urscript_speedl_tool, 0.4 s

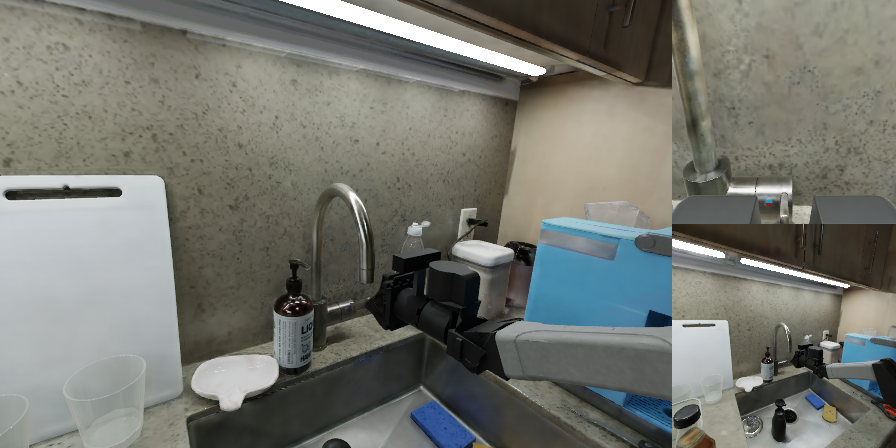R 83 298 579, -56 3 83, 83 1 56, 5. Camera 401, 1 22 98, 100 -4 0

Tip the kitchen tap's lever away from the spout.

speedl(in_tool([-0.022, 0.044, 0.021, 0.09, 0.18, 0.33]), a=5)
rq_move(255)
